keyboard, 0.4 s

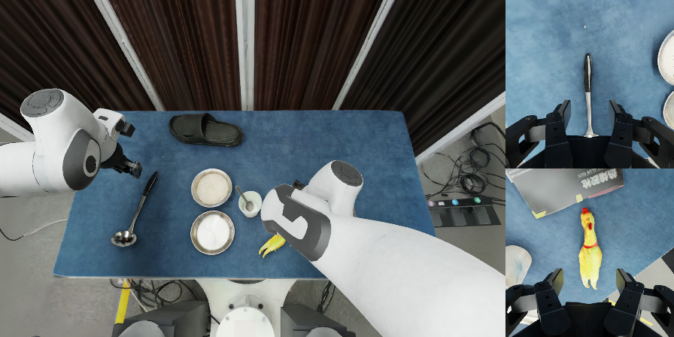R 94 809 121, -27 94 -21, 60 -1 -80, 62. L -351 715 277, 1 100 0, 95 -1 -31, 45. Camera 893, 0 93 37, 100 0 0

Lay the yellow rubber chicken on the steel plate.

R> f1 s1 L> a1 r1
